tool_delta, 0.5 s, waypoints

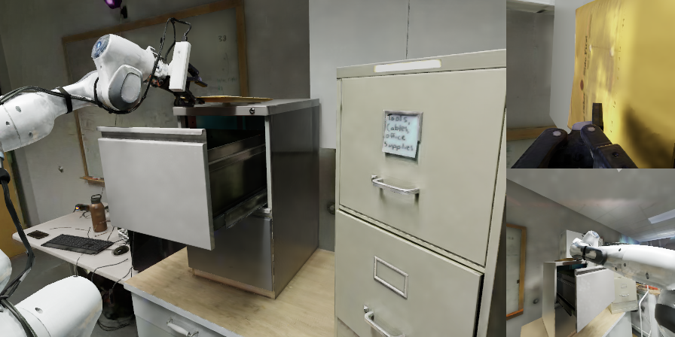R -165 11 1116, 59 37 72, -17 92 -34, 54. Camera 735, -1 23 97, 100 5 0

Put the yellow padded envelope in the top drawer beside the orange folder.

R497455491497497502446
